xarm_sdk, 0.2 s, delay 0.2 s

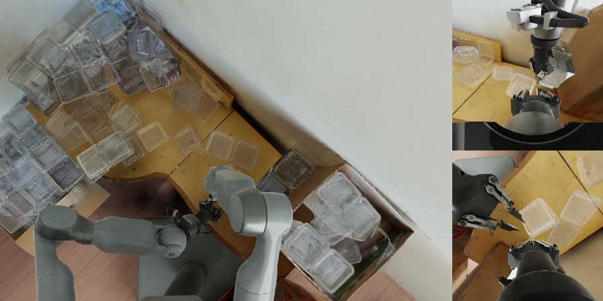R 404 -246 71, -4 -28 -96, 100 -2 -3, 0. L 376 -183 93, 54 -65 -53, -63 -74 26, 26. Camera 346 -172 1479, 14 -1 -99, -2 -100 0
right.set_servo_cartesian([404.4, -246.3, 71.3, -178.0, 16.2, 89.3])
right.set_gripper_position(0)
left.set_servo_cartesian([375.9, -182.6, 93.0, 154.3, -53.7, -19.1])
left.set_gripper_position(248)

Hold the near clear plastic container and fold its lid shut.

right.set_servo_cartesian([417.2, -249.7, 101.7, -176.4, 17.8, 89.8])
left.set_servo_cartesian([389.5, -201.2, 61.5, 171.5, -57.5, -40.1])
